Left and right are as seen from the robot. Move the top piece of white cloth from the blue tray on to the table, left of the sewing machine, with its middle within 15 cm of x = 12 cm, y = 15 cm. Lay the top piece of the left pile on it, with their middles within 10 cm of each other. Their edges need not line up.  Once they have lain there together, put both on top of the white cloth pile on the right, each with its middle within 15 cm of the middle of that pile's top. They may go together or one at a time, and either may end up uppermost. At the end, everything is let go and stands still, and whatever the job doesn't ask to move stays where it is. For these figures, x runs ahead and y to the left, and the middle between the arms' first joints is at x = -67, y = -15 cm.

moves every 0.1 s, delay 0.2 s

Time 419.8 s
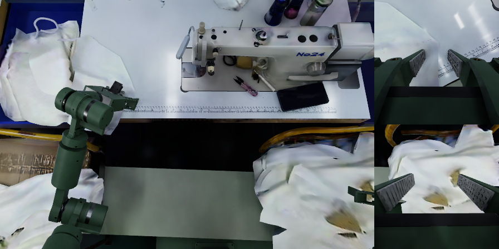C574 R638720254500596528600501498086e645706206 L446721336520591537589499454050e416682241

hold
L500500500500500500460
L500500500500500500460
L500501499500500500461
L501501499500500500481
L500501500500500500492
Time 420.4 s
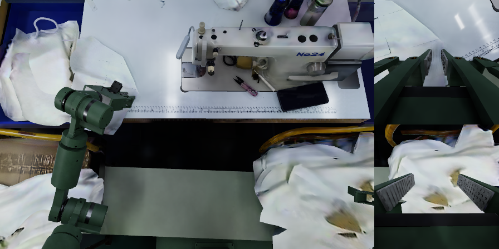C574 R638720254500596528600501498086e645706206 L446720336520590538589500454015e416682241

L500500499500500500492
L500500499500500500492
hold
hold
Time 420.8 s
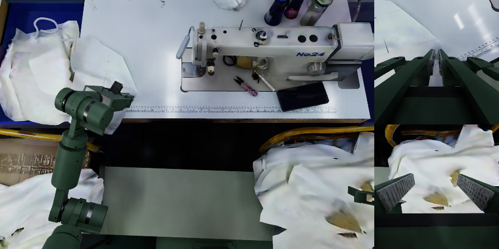C574 R638720254500596528600501498086e645706206 L446720336520590538588500453009e416682241

L500501500
hold
L500500500
hold
L500499500
L500498499
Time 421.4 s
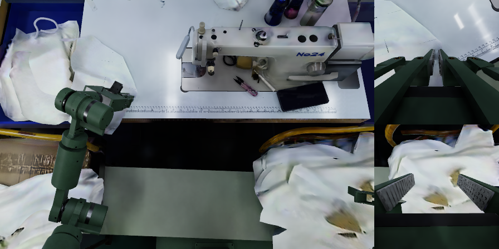C574 R638720254500596528600501498086e645706206 L446720336520590538588500453009e416682241

hold
hold
hold
hold
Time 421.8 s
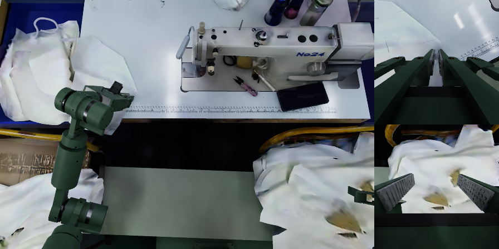C574 R638720254500596528600501498086e645706206 L446720335520591538588500453009e416682241

hold
hold
hold
L505498498
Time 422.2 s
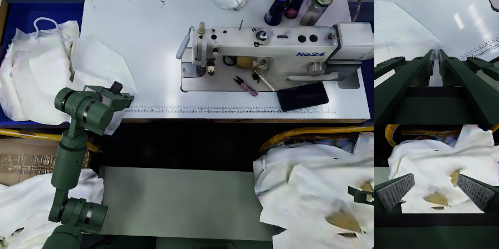C574 R638720254500596528600501498086e645706206 L446720335520591538588500453009e417682241

L510496496
L513495496
L513495496
L512494496500501500492
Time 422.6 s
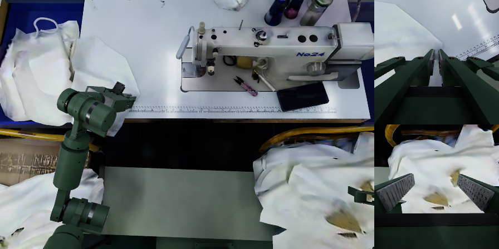C574 R638720254500596528600501498086e645706206 L449719334520591537589500454009e418682241

L512494497
L508496498
L509499497500502500493
L512500496
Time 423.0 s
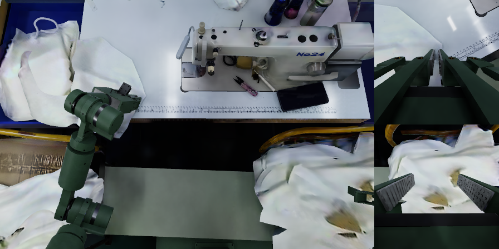C574 R638720254500596528600501498086e645706206 L454717332520591537588500453009e421682242

L513500496501502500493
L513500496501502500493
L513501495500502500493
L513500495500503500493
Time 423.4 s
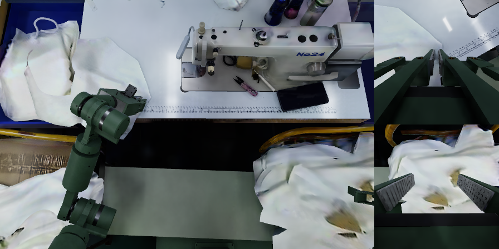C574 R638720254500596528600501498086e645706206 L458717331521590537587500450009e422682241

L511500497
L511501497500502500493
L513501496
L514501495500502500493
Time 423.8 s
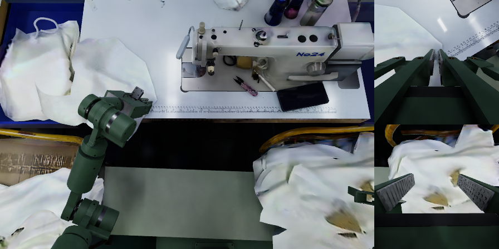C574 R638720254500596528600501498086e645706206 L464717329523590536585500447009e424683241

L513501495500503500493
L513500496
L513500496500503500493
L511501496
